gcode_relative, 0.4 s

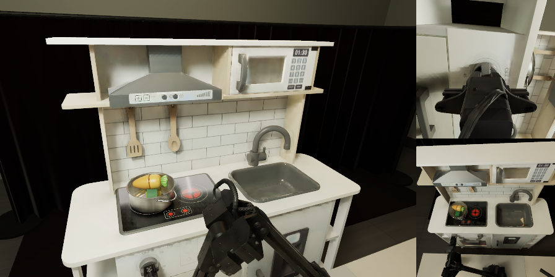R 228 258 -66, 100 -5 0, 0 8 100, 13. Camera -183 323 416, 84 -40 -38, -42 -91 2

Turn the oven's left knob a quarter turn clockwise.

G91 G1 X0.5 Y0.5 Z-0.1 A1.0 B0.0 C0.1 S30.2
